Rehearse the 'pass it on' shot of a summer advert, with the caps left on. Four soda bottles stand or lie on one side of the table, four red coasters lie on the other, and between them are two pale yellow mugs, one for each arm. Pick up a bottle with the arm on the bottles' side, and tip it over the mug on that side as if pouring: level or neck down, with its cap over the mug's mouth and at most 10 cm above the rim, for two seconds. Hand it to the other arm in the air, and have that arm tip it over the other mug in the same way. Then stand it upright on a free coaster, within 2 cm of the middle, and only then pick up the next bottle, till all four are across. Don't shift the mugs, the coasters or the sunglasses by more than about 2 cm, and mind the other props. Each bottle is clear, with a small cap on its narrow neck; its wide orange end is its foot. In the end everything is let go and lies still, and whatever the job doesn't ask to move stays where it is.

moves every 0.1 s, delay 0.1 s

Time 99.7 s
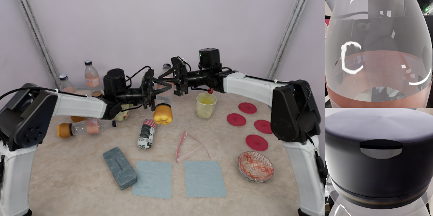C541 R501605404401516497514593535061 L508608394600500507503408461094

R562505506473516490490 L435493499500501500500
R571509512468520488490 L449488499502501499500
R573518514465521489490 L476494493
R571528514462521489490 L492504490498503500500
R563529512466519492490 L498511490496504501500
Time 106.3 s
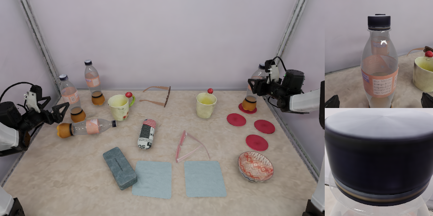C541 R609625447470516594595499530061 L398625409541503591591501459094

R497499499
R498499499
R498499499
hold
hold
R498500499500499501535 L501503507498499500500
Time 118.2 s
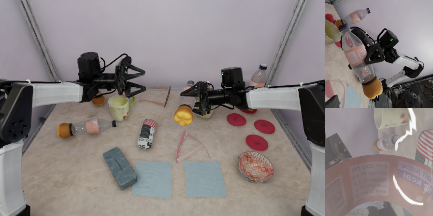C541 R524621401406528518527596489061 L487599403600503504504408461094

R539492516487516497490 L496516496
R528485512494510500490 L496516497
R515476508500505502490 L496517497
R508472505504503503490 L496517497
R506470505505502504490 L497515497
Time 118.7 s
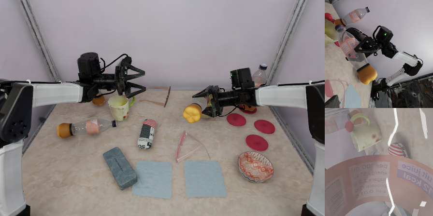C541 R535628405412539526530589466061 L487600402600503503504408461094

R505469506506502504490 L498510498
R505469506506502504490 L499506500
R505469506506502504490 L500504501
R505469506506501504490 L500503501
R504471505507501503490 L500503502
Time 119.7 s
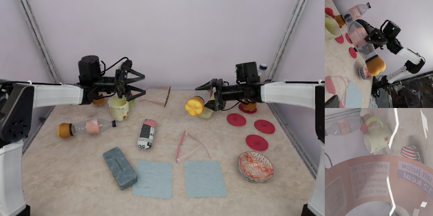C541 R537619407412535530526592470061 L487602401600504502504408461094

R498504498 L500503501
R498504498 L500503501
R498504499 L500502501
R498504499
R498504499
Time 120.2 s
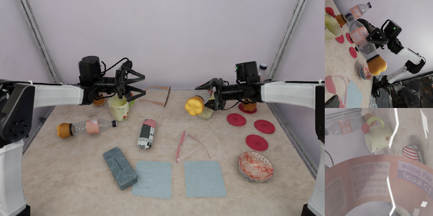C541 R537619407411535530526592470061 L487603401600504502504408461094

R499504499
R499504499
R499504500
R499504500
R500504500
R500504500
R500504500
R500504500
R500503500
R500503500
R500502500
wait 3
R509500503507502496490 L495507501501497504494
R517499506513504492490 L490514502502495508494
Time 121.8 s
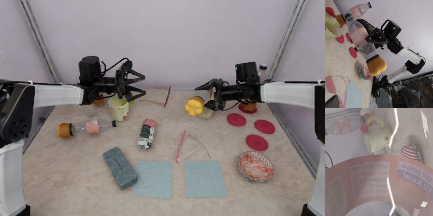C541 R537620407411535530526592470061 L487603401600504502504408461093

R534494511525510485490 L478520499506493514495
R551488517534516479490 L466520496511491519500
R569481519541522474490 L454508493519492523500
R576469523547524470490 L448498490525494526500
R576467524549525468490 L445498488527498530500
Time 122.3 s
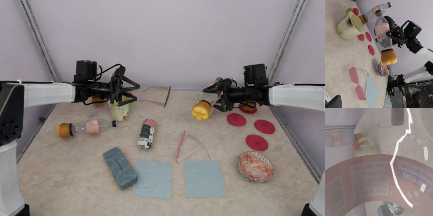C541 R548621409422541547541591490061 L478612402597521511524413457088

R574470524548526466490 L444501487526501532500
R571476524546527464490 L441506486525505535500
R571478524544529463490 L438511483524508536500
R568484525542529461490 L436519483521513537500
R567487525541530461490 L435524484518518538500
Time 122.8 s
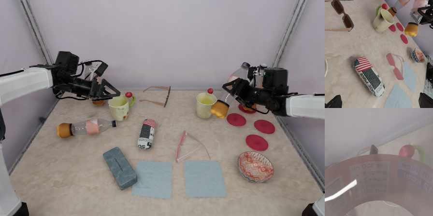C541 R570618416452535581573566515061 L456615401583551523552443436088

R560488523540530461490 L434524486517523538500
R553493521539531461490 L434528487515526538500
R544501516534530464490 L435536486512530537500
R536503510530528467490 L437537486510532535500
R524502503525523473490 L444536490509534532500
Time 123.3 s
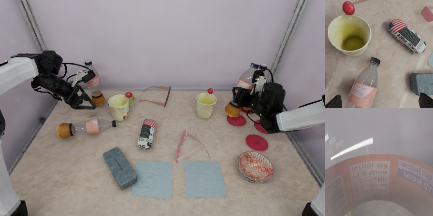C541 R586627424489514598598517508061 L429626401557580520549486414088

R516500499521518478490 L449537494508534529500
R511503496514513487490 L468536497505529522500
R509508494507509494490 L483535499502523516500
R511510494502507499490 L496526497500514508500
R513511495499506502490 L503518496499508503500
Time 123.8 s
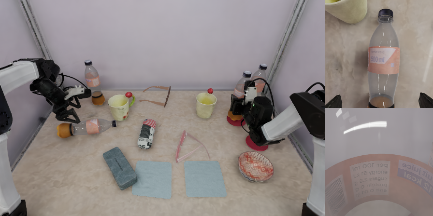C541 R587634426498506600600498502061 L416641401539591511523501403088

R512507495500506502490 L504510495499504501500
R512503495501506502490 L504505496498503500500
R510502495501506502490 L504502496499503500500
R510502495501506502490 L504501496498503499500
R510502495501506502490 L505501496
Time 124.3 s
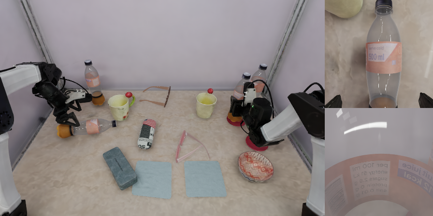C541 R587635426498507600600498502061 L416643401538592511522502402088

R510502495501506502490 L505501496
R510502495501505502490 L504500497
R508502495500504502490 L504499497
R505501497 L504497497
R503501498 L504497498
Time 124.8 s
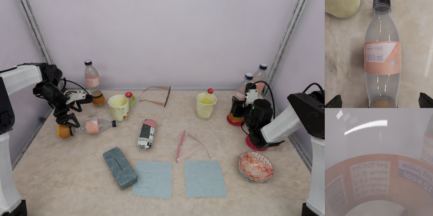C541 R589635425502505600600500498061 L416644400539592509520501402088

R502502499 L503497499
R501502499 L502498499
hold
hold
hold
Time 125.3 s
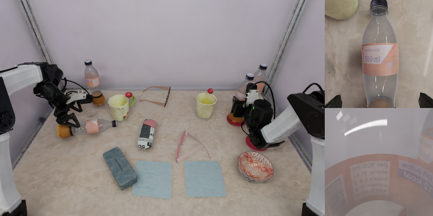C541 R589635425503505600600500497061 L417644400539592508519500402088

hold
hold
hold
hold
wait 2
R500501500499500499535 L501508505502499501500
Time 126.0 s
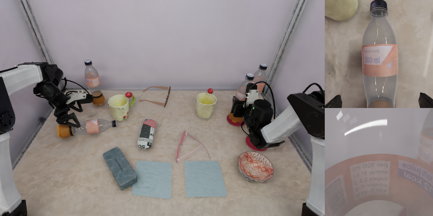C541 R589635425503505600600500497061 L417643400539592508519500402088

R500501500499500499535 L502518510503498501500
R501507499497500499530 L505534510503498500500
R500508500497500499500 L508547509502498500500
R498499493499499500500 L508552505
R496490485500499501500 L508549504500498500500
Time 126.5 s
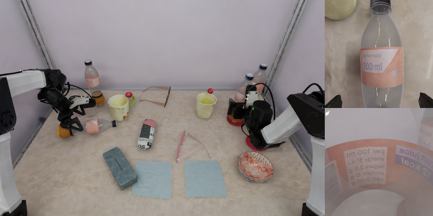C541 R590638424504509600600499497094 L419651400540591509519502402088

R489488470496495508500 L505536503500498501500
R481484461493491514500 L503524504500498501500
R460481457489486523500 L501515503500498501460
R439482457486482530500 L500511501499498501460
R419478467485478534500 L499508499499499501460
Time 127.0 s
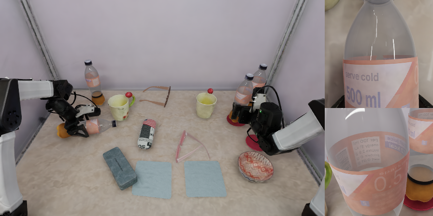C541 R587633411499517599599510500094 L421661401540591509519501402067

R411476473484476535500 L499506499499499500472
R409478481482476534500 L499506498499499500473
R407473488482475533500 L499506497498499500473
R405474493481475533500 L501488495
R405479494479474532500 L502469494498498499490
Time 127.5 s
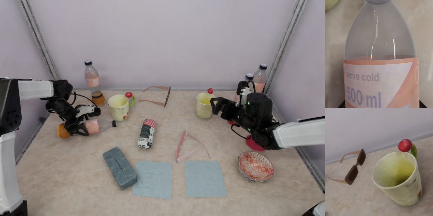C541 R556623402465525590585548520094 L421661401540591509519501402061

R406481497479474532500 L505444492497495494490
R406486499478473530500 L508420494497491489490
R408482500479473529500 L515404494494480481490
R409473501482474529500 L521397491489471474490
R418469501486476526500 L527416488482463474490
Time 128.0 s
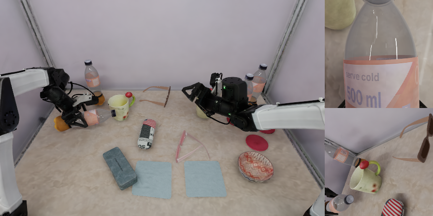C541 R522613404432523569553581525094 L425640400549587508529493405061

R427470500489478523500 L530437488476458477490
R445477498493483517500 L529460491470456482490
R459481498496487512500 L528472496468455487490
R473487496499491508500 L529480500467457491490
R480489497501493505500 L528485504468457495490
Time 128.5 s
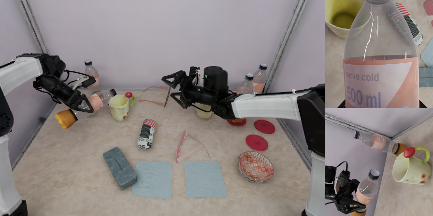C541 R506607406419515557533591523094 L433628397559580508563461433061

R484492497502494504500 L526487507472463496490
R484492497502494503500 L523492508475468498490
R485492497502495503500 L517497507482477499490
R485492497502495503500 L512498507488484500490
R487494497502495503500 L505497505495491501490
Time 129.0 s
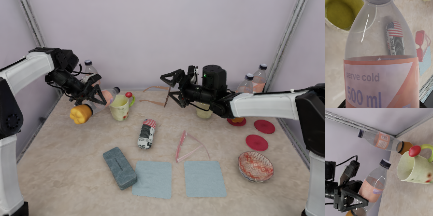C541 R504606405418514556531592523094 L443625399560580505578443472061

R491495498502497502500 L501496506499495501490
R496495499502498502500 L498497506501497501490
R499495500 L498498506502498501490
R500496500 L498498506502498501490
R501498501 L498498506502498501490
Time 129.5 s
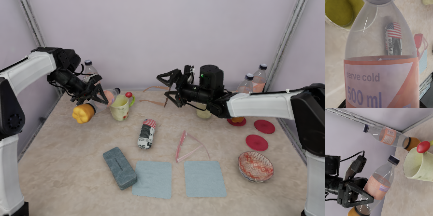C541 R501605405416511552528592526094 L444625399560580504579442478061

L498498505
L498498505
L498499504
L499500503
L499501502
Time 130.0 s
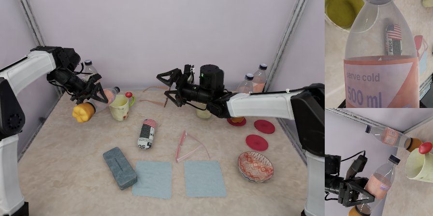C541 R501604405415510552528592527094 L444624399559580506579443479061

L499501502
hold
hold
hold
hold
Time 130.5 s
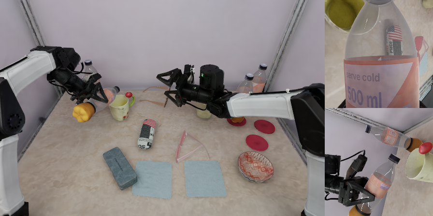C541 R501604405415510552528592527094 L444624400559580507580443479061

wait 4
L513494504504501495490
L525486510508503489490
L548472514515507480490
L570457514521512472490
L587459512522517467490
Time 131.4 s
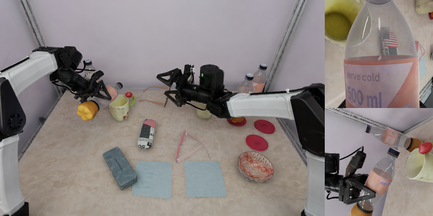C541 R501604405415510552528592527094 L452622404566574512574439471061

L595460511522520464490
L594455507522522464490
L591455504522523465490
L577460491518520472490
L565461479515517478490
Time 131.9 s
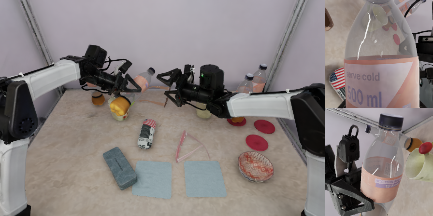C541 R501604405415510552528592527094 L482614406588547508544429445061

L551467471510510485490
L543473468507504491490
L531480471503503495490
L522481476502502497490
R500496500 L518478479503504496490
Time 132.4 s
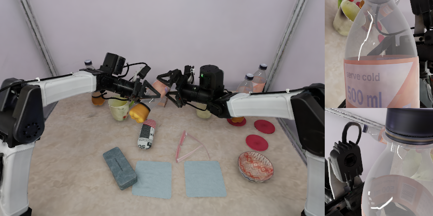C541 R502606405416512553529592525094 L499615398592539502532427440061

R499496500 L511480484503503496490
R499495500 L505480490503501497490
R499495500 L503480492503501497490
R499495500 L503479492503501497490
R499495500 L503480492504501497490
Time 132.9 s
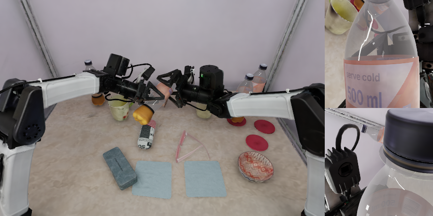C541 R502606405416512553529592525094 L502615396592538500531426440061

R499496500 L503481492504501497490
L502484494504501497490
R500503499 L500488500503501498490
R500504499 L498493504
R500505499 L498498504
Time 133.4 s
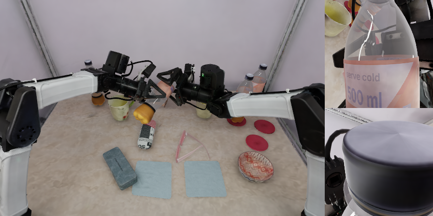C541 R501603405416509553527592528094 L503610393593537499528427438061

R500505499 L499499504
R500504499 L500499503
R500504499 L500499502
R500504500
R500502500 L500504500
L500505500
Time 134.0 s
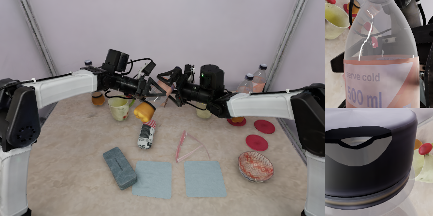C541 R501604405416510553528592526094 L504608393593536500528428437061

L500505500
L500505500
L500506500
L500506501
L500506501
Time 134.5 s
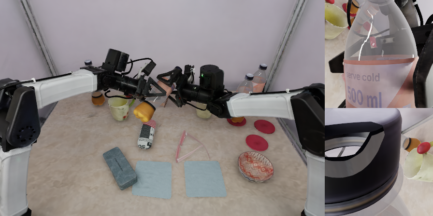C541 R501605405416511553528592526094 L504608393593536499527428437061

L500506501
L499503501
hold
hold
hold
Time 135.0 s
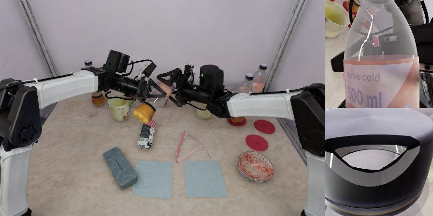C541 R501605405416511553528592526094 L504610393593536499527427437061

R500499500500500500460
R500499500500500500460
R500500500500500500460
R501501500500501500472
R501501500500501500473
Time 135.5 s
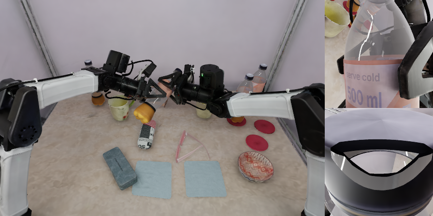C541 R501604405416511552528592526061 L504610393593536499527427437061

R501501500500500500473
R500495500501500501490 L499504499499499501535
R500489500502500502490 L498509498497499502535
R507487497500500503490 L488506498495500503531
R514482494499500504490 L478503498494501504500
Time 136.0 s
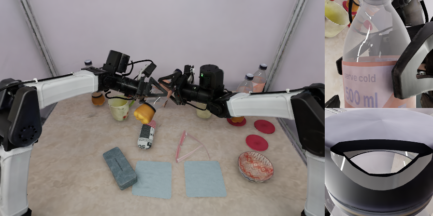C541 R501605405416512552529592525061 L504610393593536498527427437093

R525494495489501503490 L461487506494501504500
R536505494480501502490 L450469513496501502500
R549512505470503501490 L456464514499500501500
R557517515463504501490 L467476511499500501500
R560523522459505502490 L486503501495501503500
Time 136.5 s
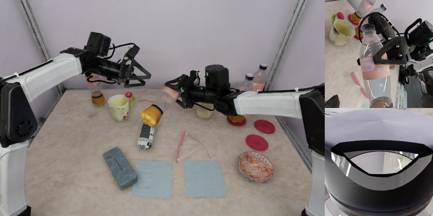C541 R510611405417524550531595505061 L488594401594534502527430434094

R558524525458505504490 L498518499493501503500
R549520527465504505490 L503524496492501504500
R542525525469503505490 L504522497493501503500
R529523516478501504490 L505521496493501503500
R519514509485500504490 L505521496493501503500
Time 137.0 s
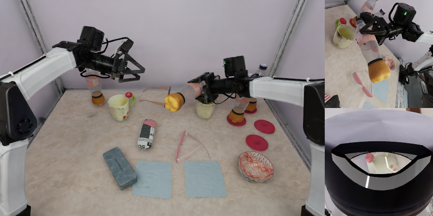C541 R532620419422543546528589464061 L485591402594533503526431433094

R508501503493499504490 L505521496493501503500
R501491502498498504490 L504521497493501503500
R500488501500498504490 L503520497493500503500
R500490501500498504490 L503516497494500503500
R500492501500498504490 L503509497497500502500
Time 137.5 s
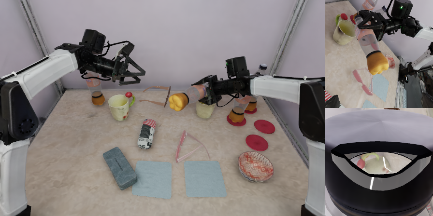C541 R535624420422547543527586456061 L485595402594535501527428436094

R501492501500498504490 L503501498
R501492501500499504490 L501498500
R501493502500499503490 L500498501
R502494502 L499498502
R501495502 L499498501
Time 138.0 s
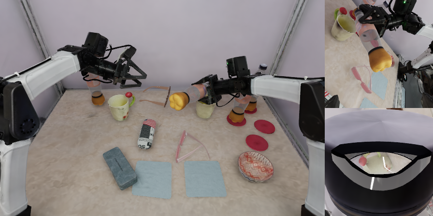C541 R535623420421545541526586456061 L486597401593536499527427438094

L499498501
L499498501
L499498501
L499498501
L499497501
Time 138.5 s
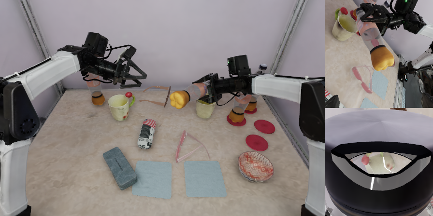C541 R536622420420544541525586456061 L486597401593536500528427438094

L499497500
L499497500
L500497500
L500497500
L500497500
L500497500
L500497500
L500497500
L500497500
L500497500
L500497500
L500497500
L500497500
L500497500
R503495496505501493490 L494494505508499499500
R506490492510502487490 L487490511515497498500
R516481483518503476490 L471497522523492498500
R526469474524504467490 L456506531529487499500
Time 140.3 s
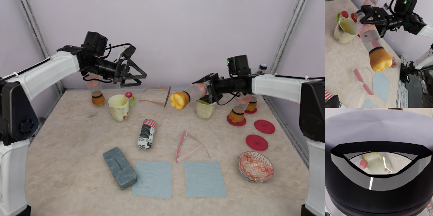C541 R538623421425548545531586460061 L485596401594535504528432433094

R536454465531503462490 L439516541533482500500
R545445463535502459490 L431520547536480501500
R560451467536503458490 L429521546537481502500
R571462473535505456490 L429521543537482503500
R577472480535506457490 L429528542533483504500
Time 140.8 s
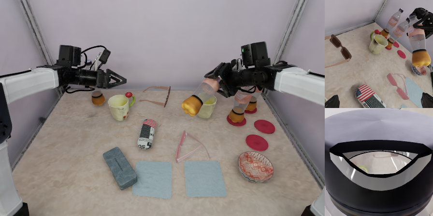C541 R549604410445551566561579490061 L462606413589531533544452424094

R582475486536507458490 L428536540530484504500
R589479494536508460490 L428535538529485505500
R590477499538507462490 L428539537527486505500
R587480505538506464490 L428543535524487505500
R583484509538504465490 L429542533523487505500
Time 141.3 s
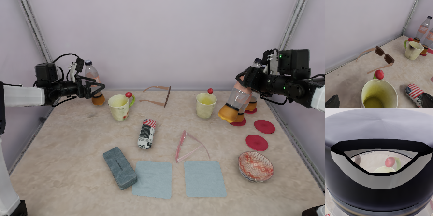C541 R580599404471541586589545508061 L434617426579519559562479424094

R578498517534504467490 L432539531522487505500
R573509521531503469490 L435536529521488506500
R561517524527503472490 L454532525516489505500
R551525523523503475490 L471526524512490504500
R533525515518502479490 L491516521508494503500
